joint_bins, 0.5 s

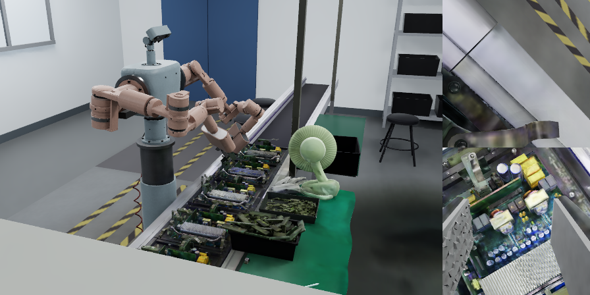R joints -8 79 4 -101 70 60 34, 374 6 203, 21 54 -81, 87 -49 -10, 39. L joints -118 -63 143 -104 -77 117 65, 206 349 67, -64 -5 -76, -58 69 44, 81. Camera 946 -1677 893, -32 88 -34, 94 34 0

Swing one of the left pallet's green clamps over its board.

128 128 128 128 128 128 128 125 119 128 130 150 130 125 190 254
